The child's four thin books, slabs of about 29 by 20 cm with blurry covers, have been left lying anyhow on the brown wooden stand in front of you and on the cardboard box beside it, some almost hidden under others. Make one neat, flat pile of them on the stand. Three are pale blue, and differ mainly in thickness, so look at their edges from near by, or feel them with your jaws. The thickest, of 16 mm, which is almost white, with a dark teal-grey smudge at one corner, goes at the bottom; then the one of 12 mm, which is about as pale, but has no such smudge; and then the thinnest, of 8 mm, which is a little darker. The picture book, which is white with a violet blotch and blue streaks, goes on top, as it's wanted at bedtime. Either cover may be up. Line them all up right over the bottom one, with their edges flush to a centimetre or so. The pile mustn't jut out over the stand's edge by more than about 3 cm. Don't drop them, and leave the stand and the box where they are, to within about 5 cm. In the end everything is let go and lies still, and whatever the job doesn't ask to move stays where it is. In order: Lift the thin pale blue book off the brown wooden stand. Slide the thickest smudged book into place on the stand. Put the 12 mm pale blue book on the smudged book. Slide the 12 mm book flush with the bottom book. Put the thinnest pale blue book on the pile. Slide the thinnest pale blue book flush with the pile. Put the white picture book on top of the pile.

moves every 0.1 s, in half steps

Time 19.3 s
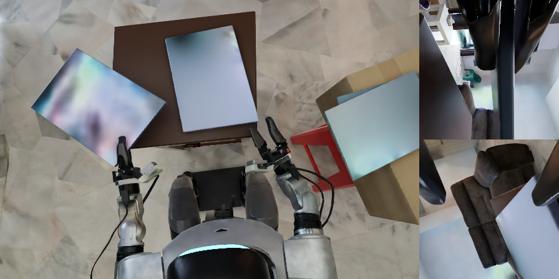C583 R525686281453492588534406509078e550671201 L439683270483501598501600499012e451666183

R501510492
R501510492
R501508494
R499506496
R498504498
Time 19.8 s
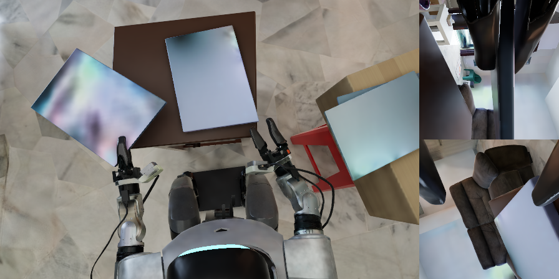C583 R525687280454493588534407510078e550671200 L439683270483501598501600499012e451666183

hold
hold
hold
R512508500498506500500e500500498
R546526504496524499500e501498494
R597552505492548497500e501498492
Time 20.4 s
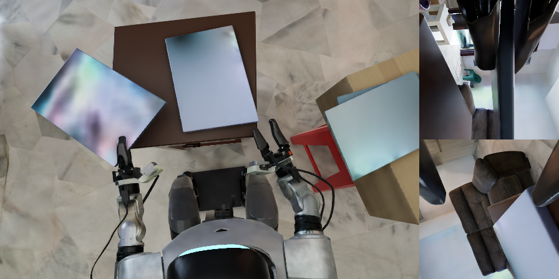C583 R529690280460495592535407510078e550671199 L439683270483501598501600499012e451666183

R645576495490570490500e502496490
R680590471487582479500e502496486
R695588441488588467500e502494486
R690574416487584457500e503494484
R665556403488572451500e502494486
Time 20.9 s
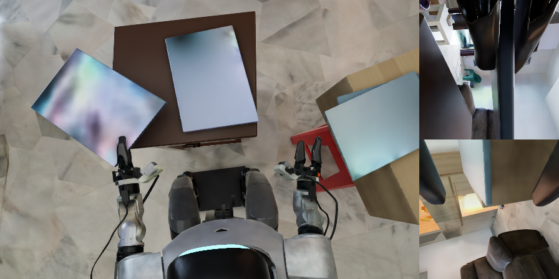C583 R565707270517504598520402501078e550670197 L439683270483501598501600499012e451666183

R628534407490554454500e502496490
R583518431490534466500e503496492
R543506461493516481500e503496494
R517502485497506491500
R507500493
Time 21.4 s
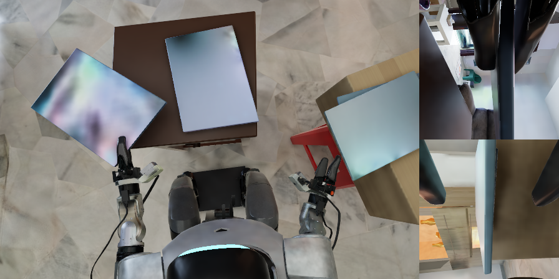C583 R578710260536504593503400503078e550669195 L439683270483501598501600499012e451666183

R507500495
R504498499
R505498497
R504500499
hold
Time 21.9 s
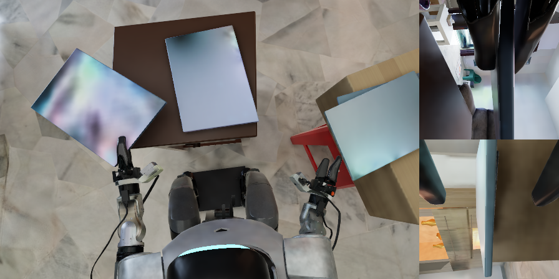C583 R578710260537504593503400503078e550669195 L439683270483501598501600499012e451666183

hold
hold
hold
R503500505e505502507
R513504517500498498500e512504522
R527508531e521508542
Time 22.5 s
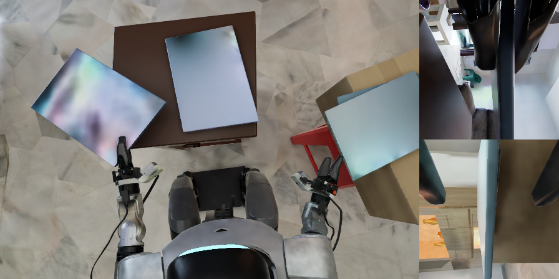C583 R580710261537503593501400503078e551670197 L439683270483501598501600499012e451666183

R538510539502498500500e526508559
R548504539e527504564
R547500531502504500500e524500557
R535498518502506502500e517498540
R519500507e508498522
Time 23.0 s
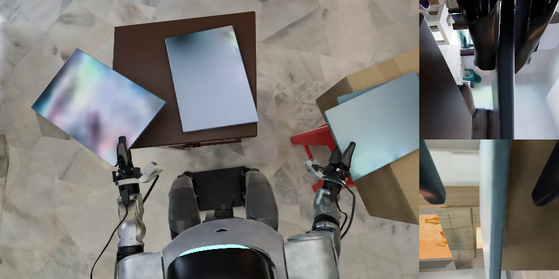C583 R588710269537501593499400502078e557670208 L439683270483501598501600499012e451666183

R506502501
hold
hold
R499498504
R499498504
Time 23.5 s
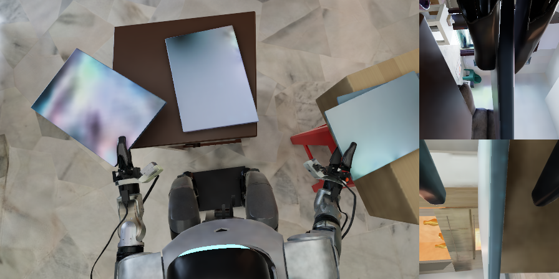C583 R589711269537502593500400502078e557670209 L439683270483501598501600499012e451666183

hold
hold
hold
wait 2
R502500502500500500460
R504500503500500500460
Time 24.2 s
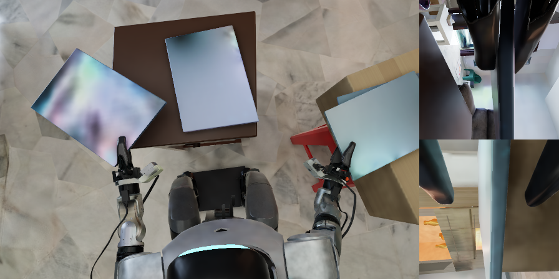C583 R589711270537501593501400501055e557670208 L439683270483501598501600499012e451666183

R504502501500500500460
R502502498500500500460
R499472496500500500467
R497440495500500500484
R496444501502500500488
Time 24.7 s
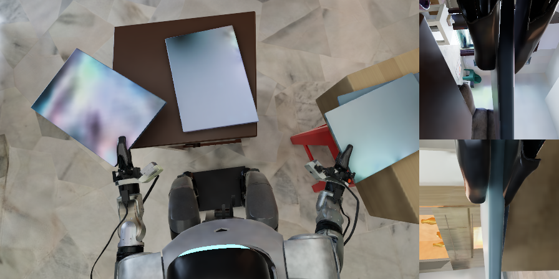C583 R588707268536505593502400504012e557669203 L439683270483501598501600499012e451666183

R500460510506502499488
R504474511509502495488
R507478505509502495490
R509480504509502494490
R509480504509502494490
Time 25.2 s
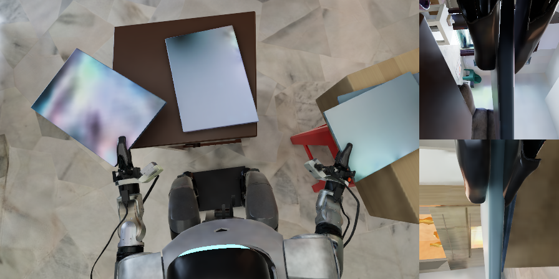C583 R588706269536505593503400504012e557668200 L439683270483501598501600499012e451666183

R508480503507502495490
R506484503507500495490
R502490502
hold
hold
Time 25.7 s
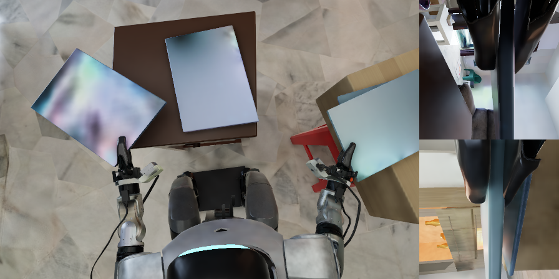C583 R589704269537501593501400501012e557668200 L439683270483501598501600499012e451666183

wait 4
R481498513500492502490e500500500
R428490542503468509490e499502504
R349478575503434515490e499504508
R265462588505400519490e498506514
R204446567505376515490e497506520
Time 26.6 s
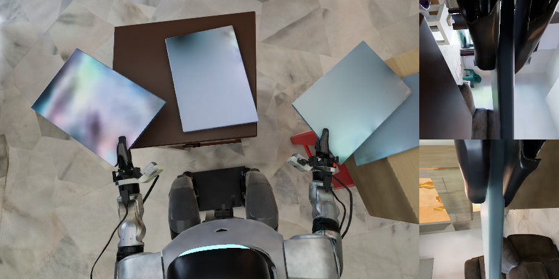C583 R564700280499501600508400501012e557669201 L439683270483501598501600499012e451666183

R287458533505412509490e498504514
R282456494503410505490e496506513
R283456462503406496490e495506515
R257448429508388491490e495506517
R282450411510396492490e493506517
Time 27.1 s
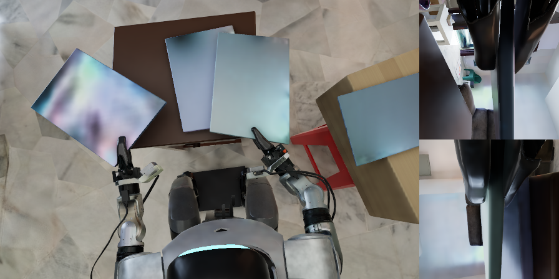C583 R516691275431501572502400504012e557669204 L439683270483501598501600499012e451666183

R366470430507434493490e492506511
R437482466504472499490e495504505
R470484489501490504490
R482482499501496506490
R485482503503498509490
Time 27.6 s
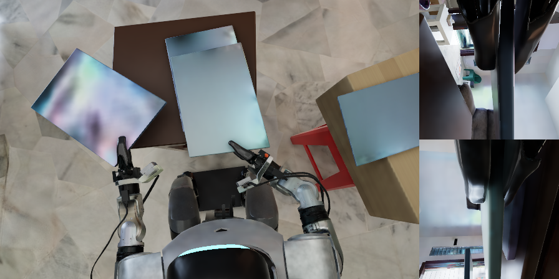C583 R506690269418505557495400502012e557669205 L439683270483501598501600499012e451666183

R483480503502500511490
R483480503502500511490
R490484500501500508490
R494490501
R496496501
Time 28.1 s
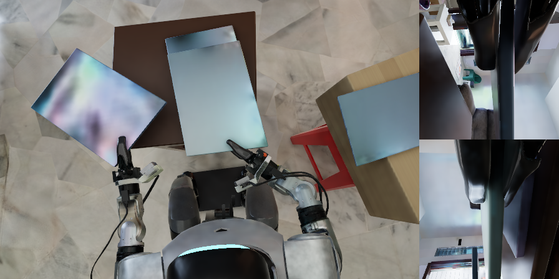C583 R504688269418501557499400501012e557670205 L439683270483501598501600499012e451666183

hold
hold
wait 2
R500518500
R500536500
R500552498
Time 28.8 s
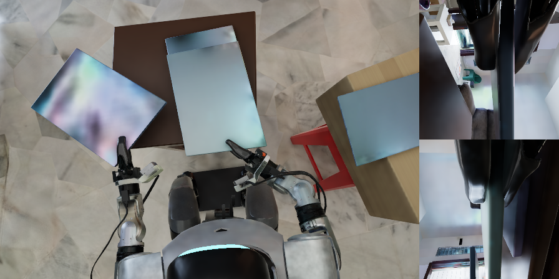C583 R504691269418500557500400501012e556670207 L439683270483501598501600499012e451666183

R500560498
R502548498
R503534496
R503520496
R500516498
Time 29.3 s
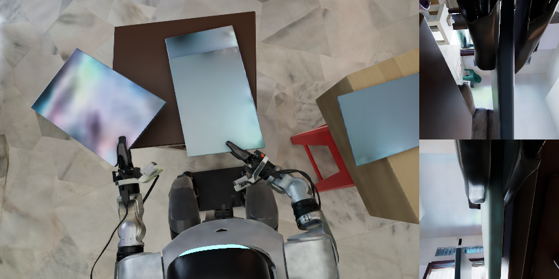C583 R504698269418500557501400501012e555671210 L439683270483501598501600499012e451666183

R500512498
R501510496
R501510496498500498518
R501510496498500498518
R503512496497500495515
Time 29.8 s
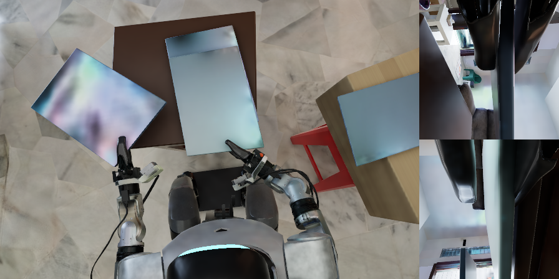C583 R503696270418496558504400499028e554672210 L439683270483501598501600499012e451666183

R503516494495498493500
R503518494495498493500
R503514494497500493500
R503510496
R505504474498486498500
